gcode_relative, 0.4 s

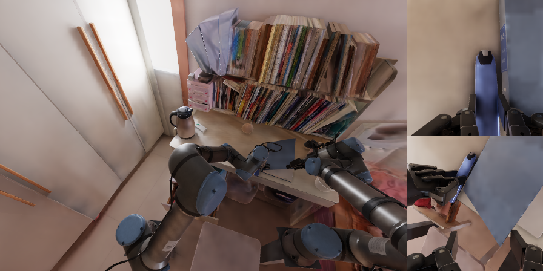R 355 -404 154, 12 48 -87, 20 -87 -46, 62. L 431 -262 27, 31 -25 -92, -35 -93 13, 27. Camera -122 73 941, 67 4 -75, 5 -100 0

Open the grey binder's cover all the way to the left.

T1 G91 G1 X7.3 Y9.1 Z8.5 A-1.0 B1.5 C-0.8 S53.3
T2 G91 G1 X7.7 Y26.1 Z39.4 A0.0 B0.0 C0.0 S0.0
